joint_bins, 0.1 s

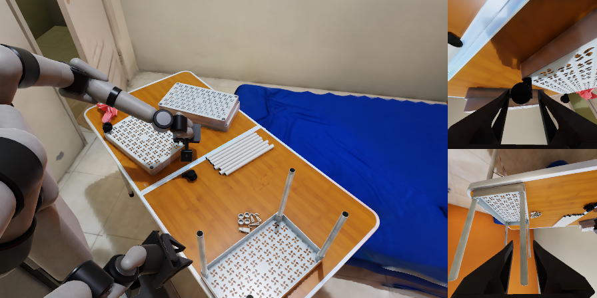R joints -60 110 -123 -145 -123 15 -36, 218 -228 198, 69 -5 -72, 8 100 1, 36. L joints -43 38 -70 -90 -64 24 -81, 479 240 66, 18 51 -84, -86 50 12, 50. Camera 134 -507 860, 40 56 -73, 82 -58 0

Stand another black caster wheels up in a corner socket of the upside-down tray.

128 128 128 128 128 128 128 103 127 128 128 126 128 128 127 153
